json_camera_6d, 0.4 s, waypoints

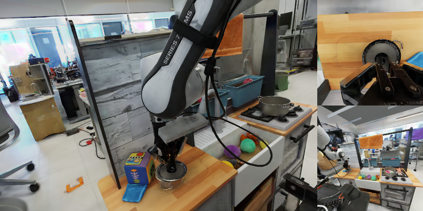R 40 191 539, 15 94 31, -84 29 -46, 16. Camera 538, -14 -93 -33
{"arm": {"position": [0.040, 0.191, 0.539], "rotation": [0.524, 0.192, -0.830, -0.837, 0.293, -0.462], "gripper": 0.016}}

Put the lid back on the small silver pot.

{"arm": {"position": [0.033, 0.195, 0.551], "rotation": [0.506, 0.219, -0.834, -0.850, 0.290, -0.440], "gripper": 0.000}}
